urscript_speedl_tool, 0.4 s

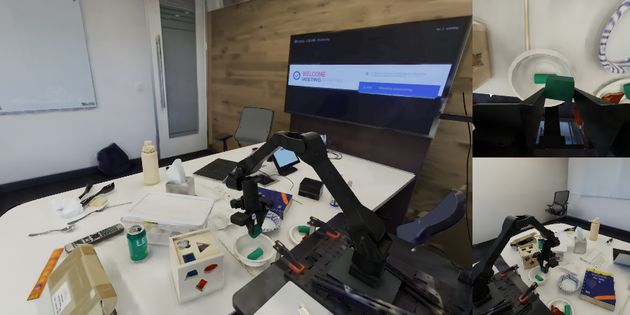R 93 550 717, 17 97 -15, 69 -1 72, 40. Camera 659, 1 35 94, 100 -4 0

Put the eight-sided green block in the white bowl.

speedl(in_tool([0.024, -0.051, 0.000, 0.02, 0.02, 0.01]), a=5)
rq_move(152)
